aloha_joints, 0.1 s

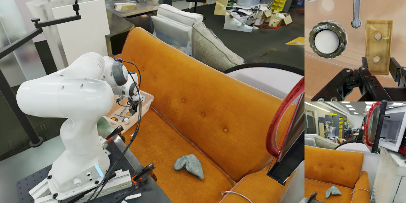R joints 53 98 -13 -48 19 141 92, 472 467 40, -2 -6 -100, 81 59 -5, 39. Camera -60 -482 1030, 46 63 -63, 81 -59 0
[0.927, 1.702, -0.229, -0.837, 0.333, 2.460, 1.606, 0.44]

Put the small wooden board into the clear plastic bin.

[0.926, 1.708, -0.231, -0.830, 0.335, 2.463, 1.606, 0.01]
